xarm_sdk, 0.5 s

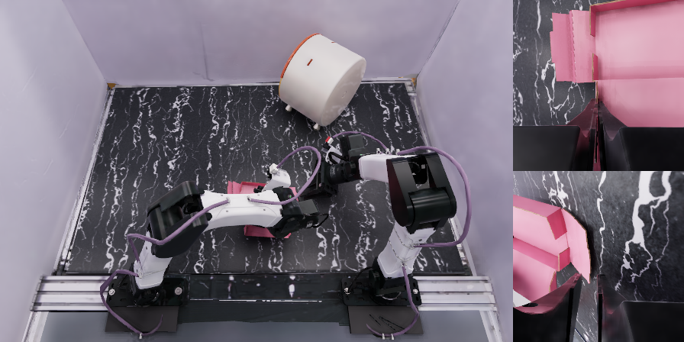R 286 -129 30, 15 72 -68, 2 -69 -73, 16. L 211 43 80, 71 36 -61, -1 -86 -52, 2. Camera -194 11 966, 51 1 -86, 0 -100 -1
right.set_servo_cartesian([286.5, -128.8, 29.7, -132.9, -6.8, -5.7])
right.set_gripper_position(149)
left.set_servo_cartesian([210.8, 42.6, 79.7, -139.6, -37.1, -27.6])
left.set_gripper_position(15)

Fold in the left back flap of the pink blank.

right.set_servo_cartesian([287.9, -128.9, 28.6, -132.8, -7.1, -5.9])
right.set_gripper_position(157)
left.set_servo_cartesian([215.9, 54.8, 64.6, -162.2, -45.1, -11.9])
left.set_gripper_position(0)
